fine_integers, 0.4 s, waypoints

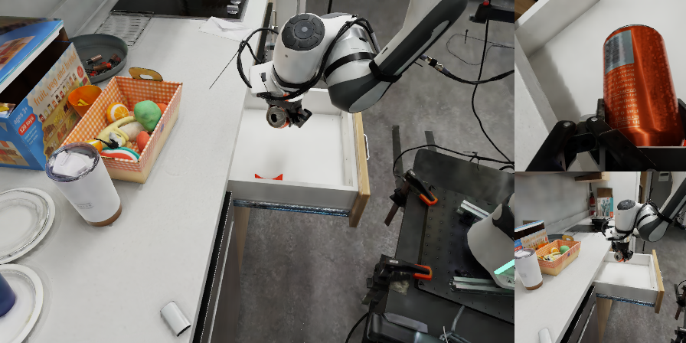R 562 -119 200, 21 -37 -90, -93 22 -30, 66. Camera 341 538 809, 26 -58 -77, -91 -40 0
56204,-11884,20040,18042,-24078,6692,6641

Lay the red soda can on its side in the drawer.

55687,-20421,15241,20083,-17200,8293,6536
